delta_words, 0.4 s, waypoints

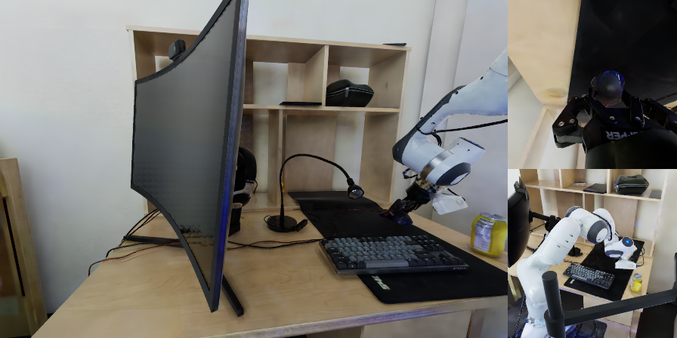R 562 316 754, -20 85 48, -92 0 -38, 69. Camera 362, 0 17 99, 100 -1 0

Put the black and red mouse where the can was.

R right 1 down 1 away 4 tipaway 0 close 40
